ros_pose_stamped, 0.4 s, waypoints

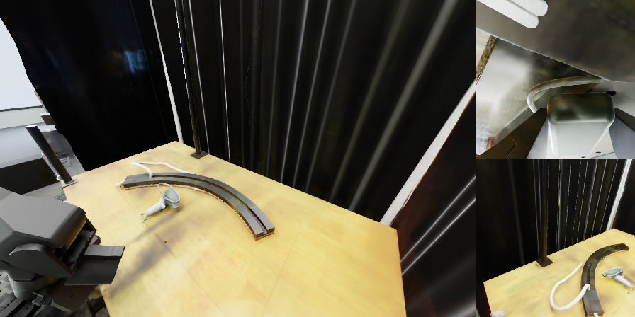R 164 -50 38, -33 52 -78, -84 -54 -1, 28. Camera 325 -460 421, 66 57 -49, 65 -76 -2
pose: {position: {x: 0.1641, y: -0.0497, z: 0.0381}, orientation: {x: -0.829, y: 0.453, z: 0.287, w: 0.160}}
gripper: {position: 0.0285}

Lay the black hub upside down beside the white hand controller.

pose: {position: {x: 0.1730, y: -0.0527, z: 0.1047}, orientation: {x: -0.841, y: 0.447, z: 0.260, w: 0.158}}
gripper: {position: 0.0236}
